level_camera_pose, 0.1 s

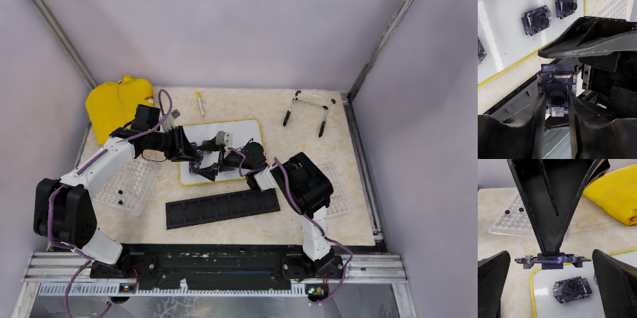R -122 784 407, -99 -11 9, 9 1 100, 86. L -135 772 413, 72 65 26, 68 -74 -4, 22. Camera 931, 2 89 46, 100 -2 0
R469696352401489509509501600086 L466693353572565526568426496022

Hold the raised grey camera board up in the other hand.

R470696352401489508508500600083 L466693353572565526568426496000
